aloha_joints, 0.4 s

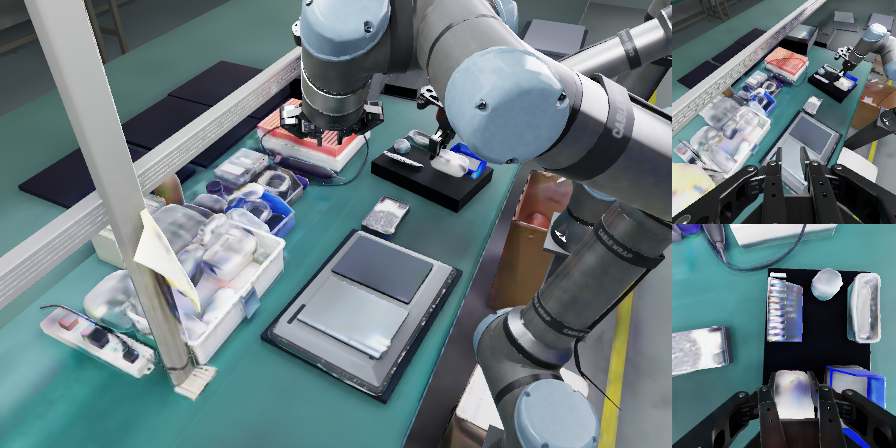R joints -73 -80 -134 -48 85 26, 420 -387 126, 17 -4 -98, -17 -98 1, 42. L joints -56 -70 -83 -118 52 92, 413 265 542, 33 -52 -78, -85 -53 0, 26. Camera 108 835 936, 35 -67 -66, -89 -45 -1
[-0.984, -1.222, -1.440, -2.068, 0.906, 1.599, 0.29, -1.283, -1.393, -2.334, -0.832, 1.491, 0.452, 0.48]

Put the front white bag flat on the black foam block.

[-0.984, -1.222, -1.440, -2.068, 0.906, 1.599, 0.30, -1.283, -1.441, -2.369, -0.749, 1.491, 0.450, 0.03]
